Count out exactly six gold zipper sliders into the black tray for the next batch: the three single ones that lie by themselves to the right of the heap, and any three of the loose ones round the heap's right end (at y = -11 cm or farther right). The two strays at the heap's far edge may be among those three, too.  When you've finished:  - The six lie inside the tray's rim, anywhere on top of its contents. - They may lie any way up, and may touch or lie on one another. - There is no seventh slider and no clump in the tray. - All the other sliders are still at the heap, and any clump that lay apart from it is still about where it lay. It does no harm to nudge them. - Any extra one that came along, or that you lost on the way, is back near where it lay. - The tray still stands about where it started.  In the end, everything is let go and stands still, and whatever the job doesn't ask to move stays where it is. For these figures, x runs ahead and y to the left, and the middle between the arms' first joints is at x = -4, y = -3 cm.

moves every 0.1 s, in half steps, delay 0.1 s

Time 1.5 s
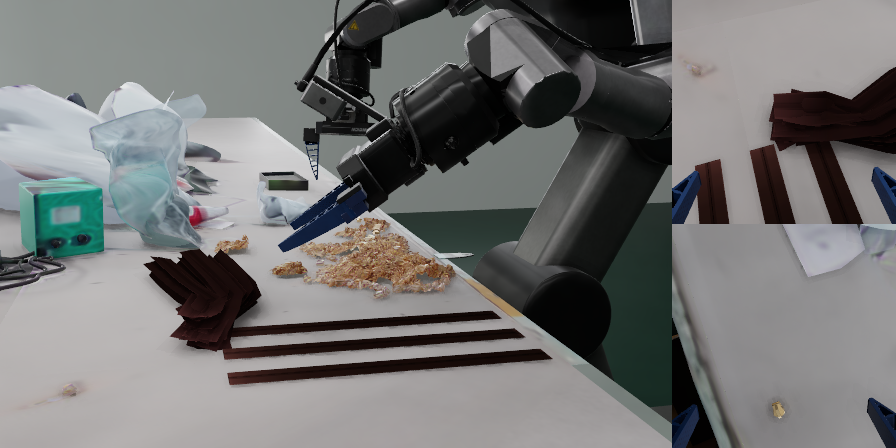C512 R504564651498599486400498501101e562464675 L485547455419559504505501600101e595511488

R503504521508494499500e492490503
hold
hold
hold
hold
R500502500500498500460
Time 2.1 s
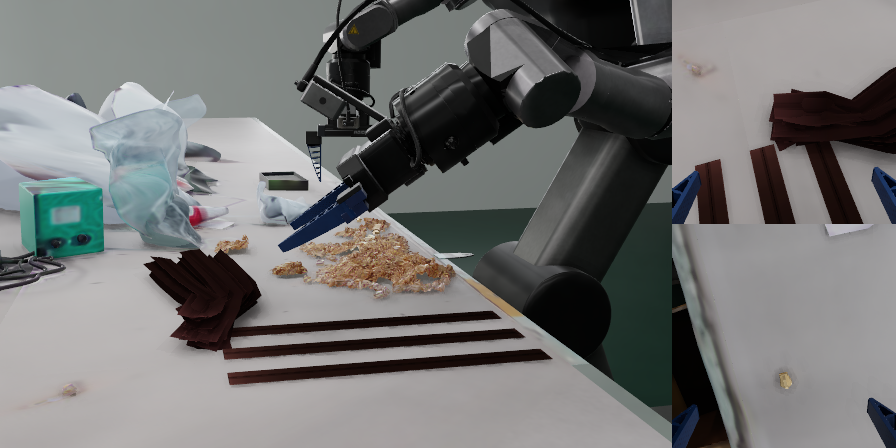C512 R505565656500600491400500497101e559461675 L485547455419559504505501600101e595511488

R500506500500496500460
R500508500500494500460
R500508500500494500460
R500508500500496500467
R498508500498496500483
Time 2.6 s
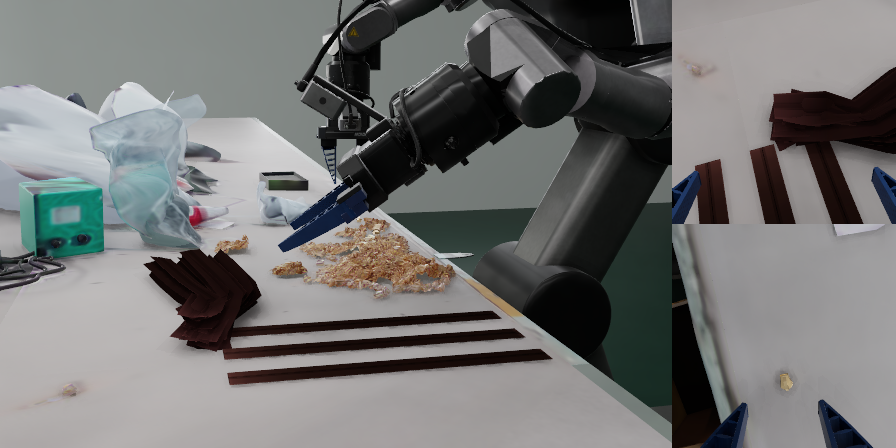C512 R505566656500600492400500493036e559462675 L485547455419559504505501600101e595511488

R500510498498496500495
R500510498500496500500
R500510498500494500500
R498508500
R500508500500496500500
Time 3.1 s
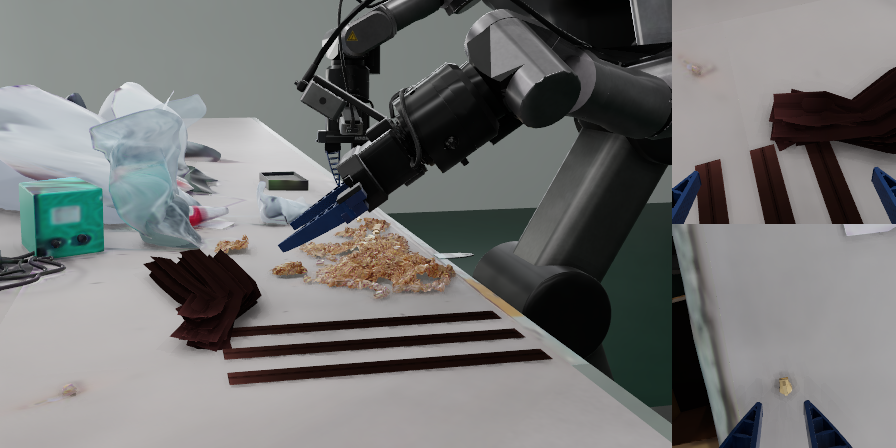C512 R504568656501600492401500488025e558463675 L485547455419559504505501600101e595511488

R500508498500494500500
R500508498
R500508498498496500500
R500508500498494500500
R500510498500496500500
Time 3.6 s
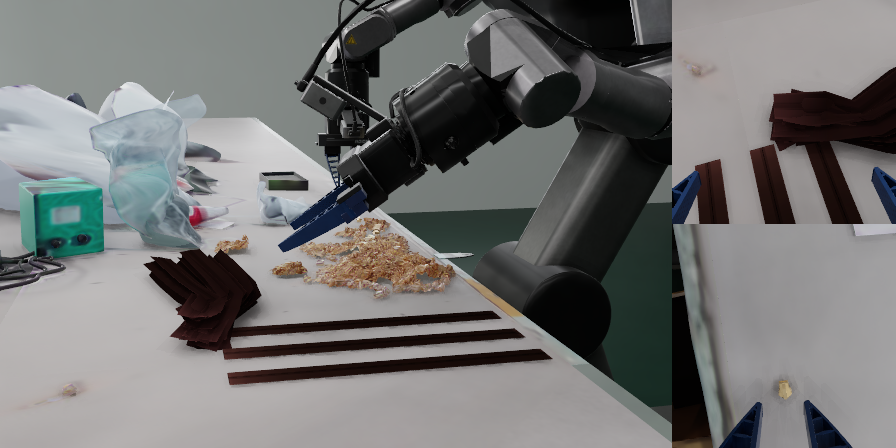C512 R504570656501600492401500484025e558465674 L485547455419559504505501600101e595511488

R500510498500496500500
R500510498500494500500
R500508498500494500500
R500508498
R500508500498496500500
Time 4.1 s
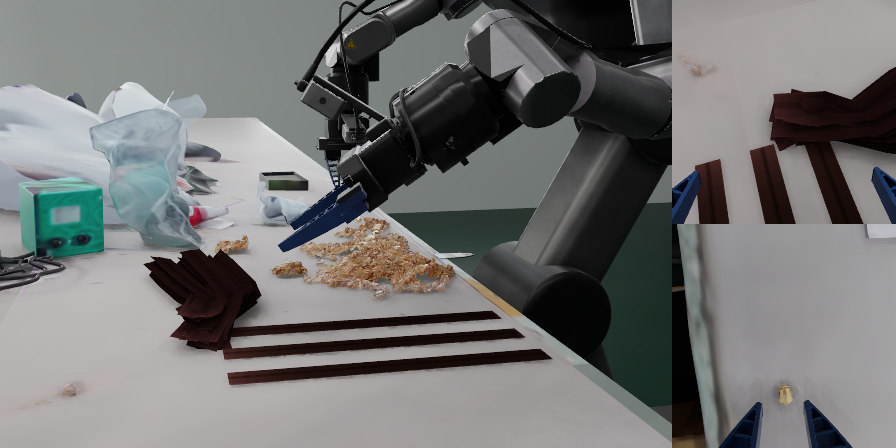C512 R504572656502600492402500479025e558466674 L485547455419559504505501600101e595511488

R500508500498494500500
R500510498500496500500
R501510496500496500500
R500508498498496498500
R498508498498494500500
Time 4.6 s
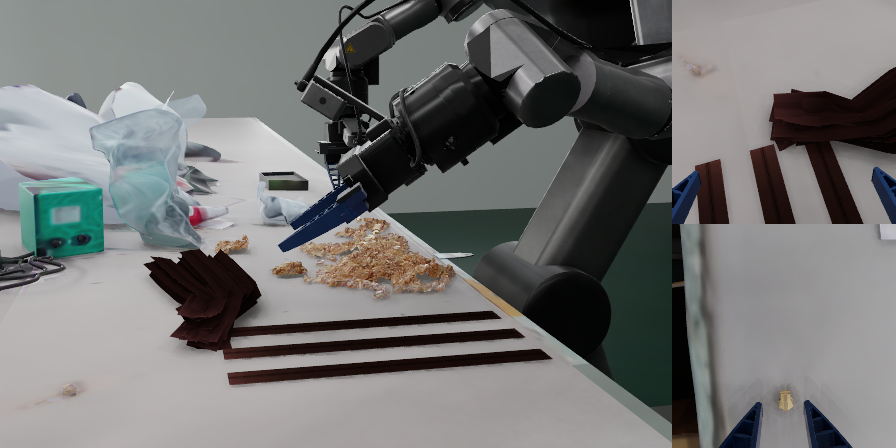C512 R504574656502600492403500475025e557467673 L485547455419559504505501600101e595511488

R498508498
R502510498500496500500
R500510500500494500500
R500508498
R500508498
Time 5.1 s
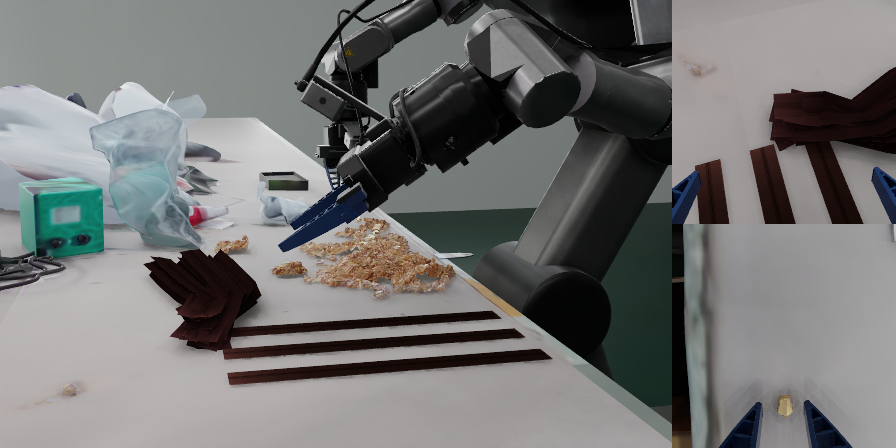C512 R504575656502600492404500471025e557469672 L485547455419559504505501600101e595511488

R500508498
R500508500
R500508500
R500508500
R500508500
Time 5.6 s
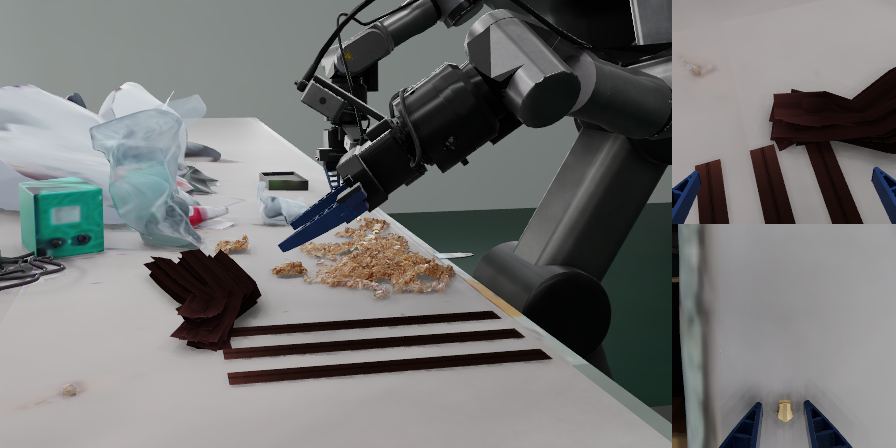C512 R504577656502600492404500471025e556470672 L485547455419559504505501600101e595511488

R500508500
R502510500
R500500500
hold
R502500500
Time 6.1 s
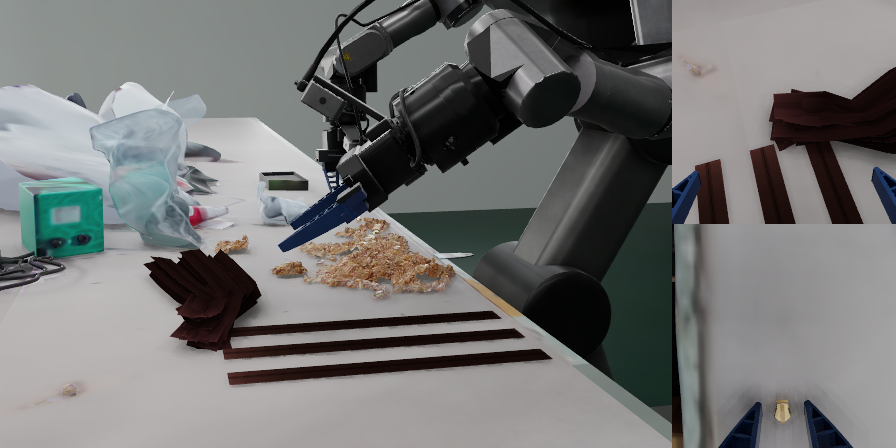C512 R504577657502600492405500470025e556470672 L485547455419559504505501600101e595511488

R502498500
hold
hold
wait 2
R500498500500500500482
R500500500500500500482
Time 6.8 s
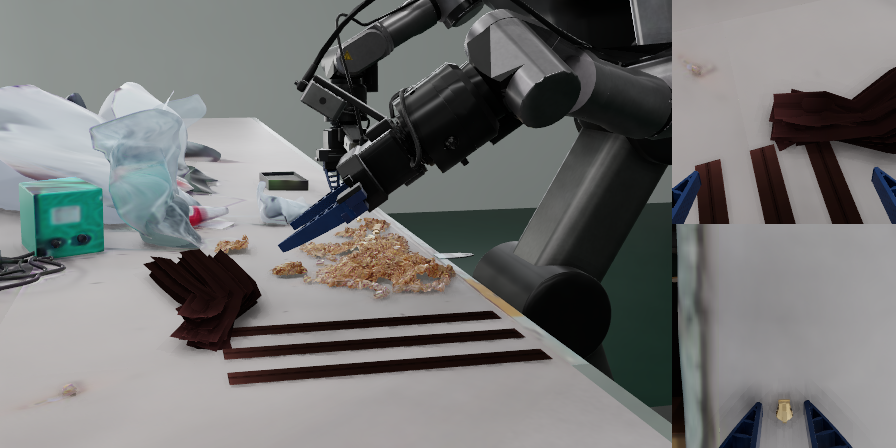C512 R504577657502600491404500470021e556470672 L485547455419559504505501600101e595511488

R500500500500500500491
hold
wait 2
R500480500
R500460500
R489444523503508505500
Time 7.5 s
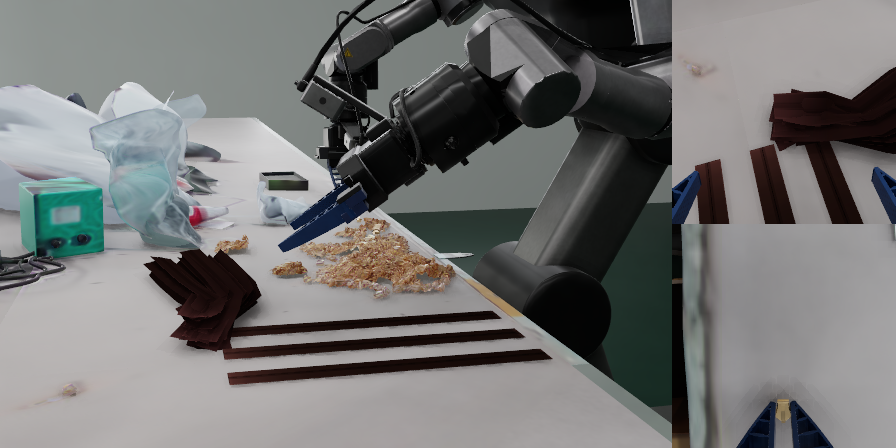C512 R504574656502600491404500471009e557468673 L485547455419559504505501600101e595511488

R480440540507516507500
R474442557509520509500
R471448561506520511500
R476456557505518509500
R479464549505516507500
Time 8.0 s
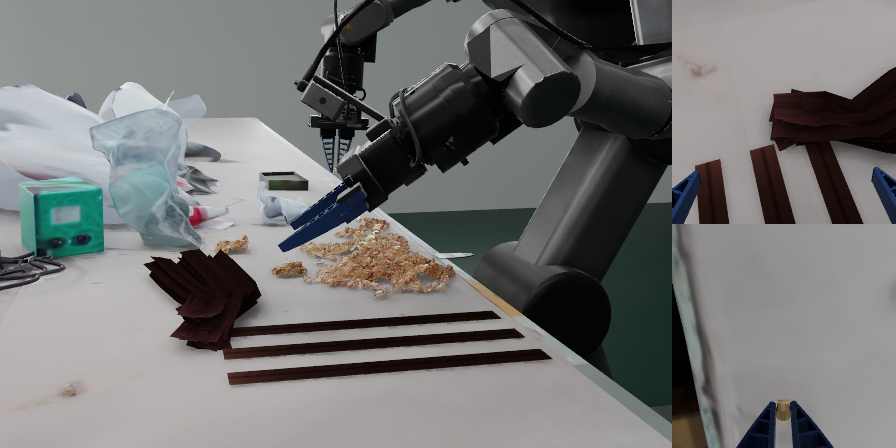C512 R498561667494600496401494485009e558457676 L485547455419559504505501600101e595511488

R488480529503510505500
R497494510
hold
hold
hold
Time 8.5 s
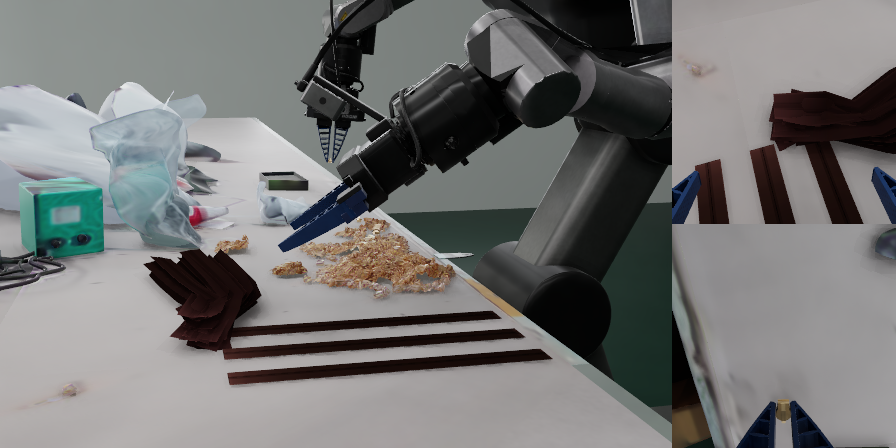C512 R496557672492600498401491491009e559454677 L485547455419559504505501600101e595511488

R493500505502502500500e498502500
R479502521503508505500e494508497
R461504545505514511500e493516495
R446508565506522515500e489526492
R438510582508528517500e483534490
R435510590507532519500e478538487
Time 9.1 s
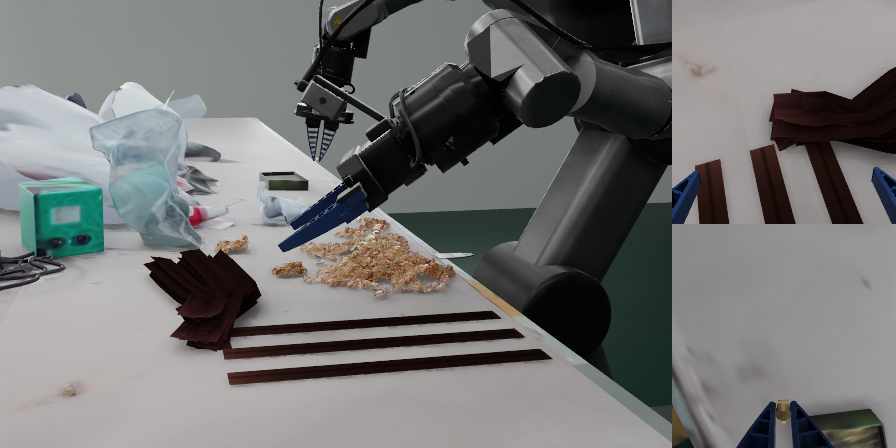C512 R487558682484599503401484503009e557458676 L485547455419559504505501600101e595511488

R438512596509536520500e472540484
R444516595510536518500e467540479
R455518590508534515500e461540476
R464520582508534515500e461538474
R474522571506532511500e459534474
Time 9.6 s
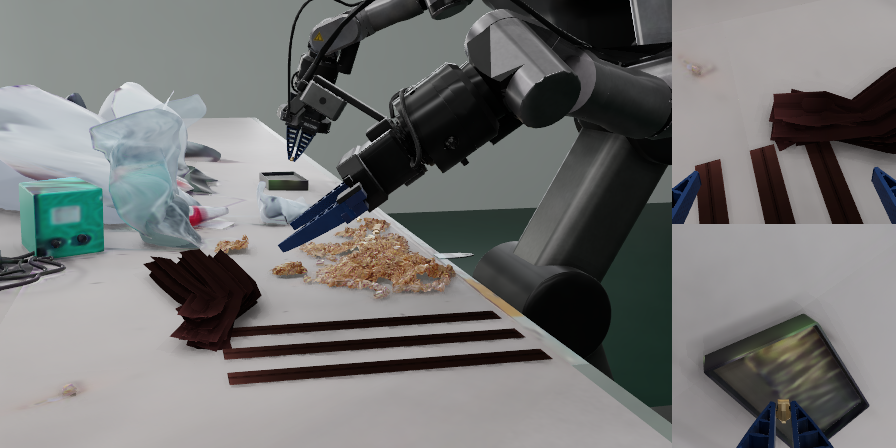C512 R474561707472594519410467530009e550467671 L485547455419559504505501600101e595511488

R484524556505528509500e458530472
R488520545505524507500e463524475
R493518531505518505500e467518477
R495514521504514503500e474512482
R498508512502508500500e482508487
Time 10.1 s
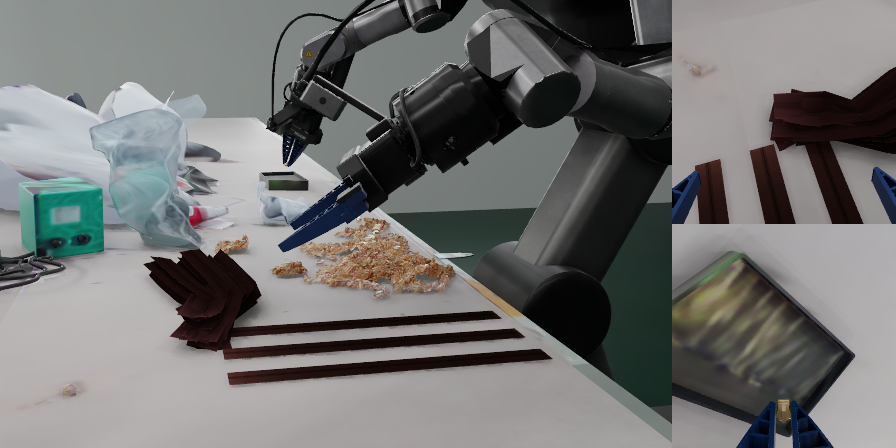C512 R471566720471591530421459547009e542473666 L485547455419559504505501600101e595511488

R498504502e493504495
hold
hold
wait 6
R497510508
R496518514
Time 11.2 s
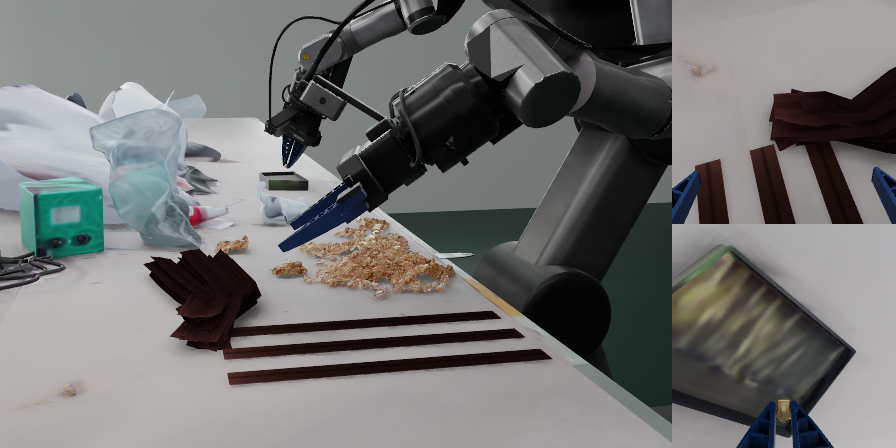C512 R471567721472591531422459548009e539474664 L485547455419559504505501600101e595511488

R495518505
R494512497
R496504497498500502513
R498500498498500502513
R498498500500502502509
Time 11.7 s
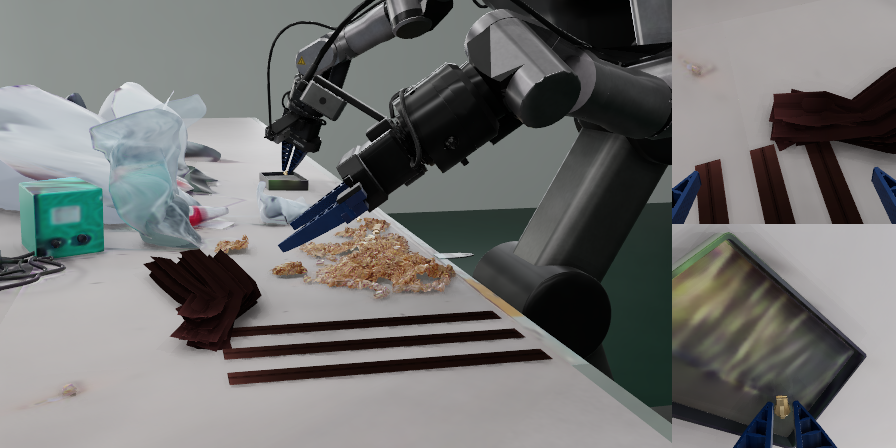C512 R471570722472591531422459548016e533476659 L485547455419559504505501600101e595511488

hold
R501498504
hold
hold
R501480494
